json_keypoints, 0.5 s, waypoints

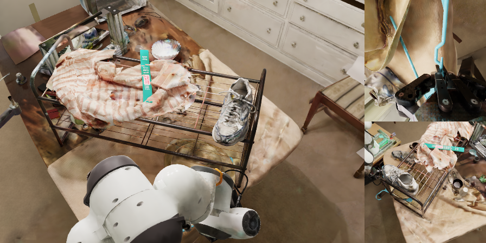R 346 -116 56, 15 49 -86, -57 -66 -48, 7. Camera -111 -265 1245, 57 26 -78, 42 -91 0
{"arm": {"points": [327.8, -174.9, 158.7, 353.5, -106.6, 62.5, 338.2, -124.4, 49.5]}}

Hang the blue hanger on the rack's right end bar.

{"arm": {"points": [180.3, -305.0, 181.5, 190.7, -240.0, 80.6, 182.3, -255.8, 71.6]}}
